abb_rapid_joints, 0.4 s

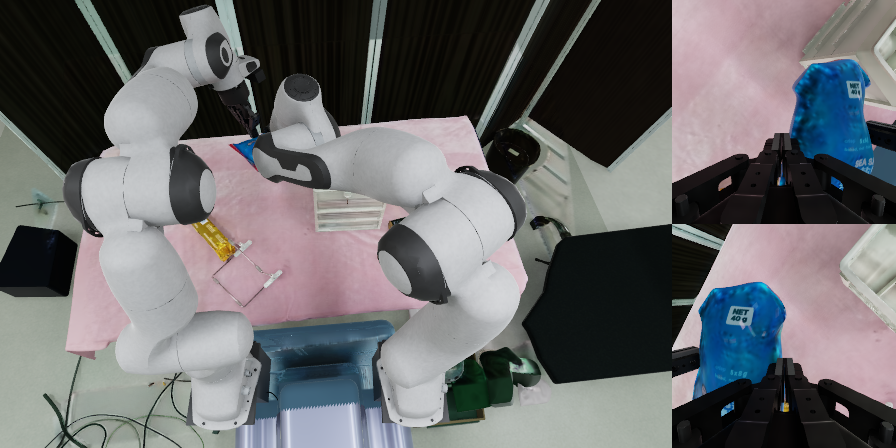R joints 29 2 6 -125 7 146 29, 507 100 283, 23 24 -94, -67 -66 -34, 1. L joints 5 18 -7 -96 -12 100 1, 584 179 285, -23 -24 -94, -66 -67 34, 1. Camera -161 -29 1145, 47 -2 -88, -2 -100 1
T_ROB_R: MoveAbsJ [28.6,1.9,5.6,-125.2,7.3,146.3,28.5], vmax, fine, tool0;
T_ROB_R: g_MoveTo 1.4;
T_ROB_L: MoveAbsJ [5.3,17.6,-7.2,-96.4,-12.4,100.1,1.4], vmax, fine, tool0;
T_ROB_L: g_MoveTo 1.4;

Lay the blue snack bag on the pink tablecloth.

T_ROB_R: MoveAbsJ [30.5,8.8,6.7,-120.6,4.0,149.3,33.6], vmax, fine, tool0;
T_ROB_R: g_MoveTo 0.0;
T_ROB_L: MoveAbsJ [7.3,19.9,-5.7,-96.6,-11.8,101.3,5.3], vmax, fine, tool0;
T_ROB_L: g_MoveTo 0.0;
